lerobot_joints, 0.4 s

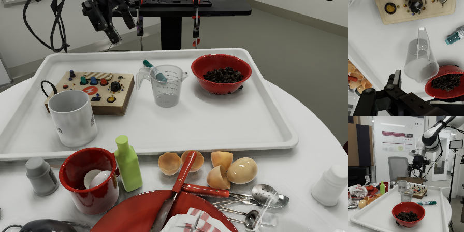R joints -74 47 53 -123 -21 146 -87, 542 -103 175, 8 41 -91, -97 23 1, 82. Camera 1119 11 426, -76 -1 -65, -1 100 0
{"j1.pos": -74.1, "j2.pos": 46.8, "j3.pos": 53.5, "j4.pos": -123.1, "j5.pos": -21.3, "j6.pos": 145.7, "j7.pos": -86.5, "grip.pos": 100}

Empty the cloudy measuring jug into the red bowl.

{"j1.pos": -74.8, "j2.pos": 46.9, "j3.pos": 53.8, "j4.pos": -123.6, "j5.pos": -21.1, "j6.pos": 146.1, "j7.pos": -87.5, "grip.pos": 100}
